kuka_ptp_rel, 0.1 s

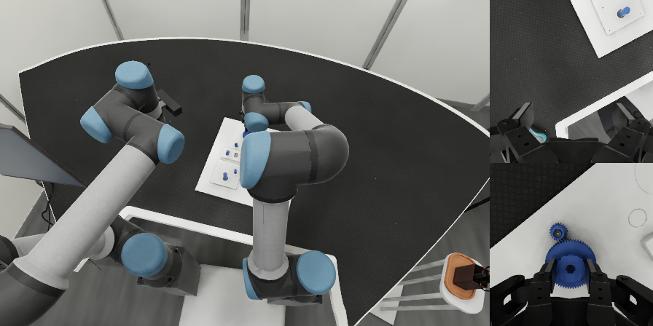R joints -170 -63 102 -129 -90 58, 569 -17 54, 0 0 -100, -74 -67 0, 31. L joints -203 -116 117 -89 -90 17, 326 259 295, -3 2 -100, -64 -77 0, 85. Camera -124 -36 1061, 47 2 -88, 9 -100 2

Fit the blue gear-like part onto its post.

R: PTP_REL {A1 0.00, A2 0.10, A3 0.00, A4 -0.09, A5 0.00, A6 0.00}
R: GRIP(0.4)
